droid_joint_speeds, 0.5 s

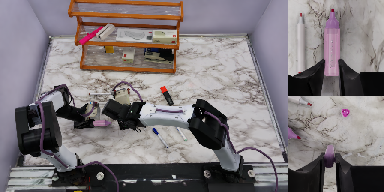R joints 68 121 90 -33 23 42, 223 120 50, 51 22 -83, 35 -94 -3, 18. L joints 12 92 45 -52 44 106, 227 264 31, 2 -70 -71, -100 -2 -1, 25. Camera -159 46 962, 49 -1 -87, -2 -100 0

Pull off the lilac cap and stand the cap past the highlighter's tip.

[0.00, -0.01, -0.02, 0.02, 0.00, 0.00, 1.00, 0.00, 0.00, -0.01, 0.00, 0.01, 0.00, 1.00]
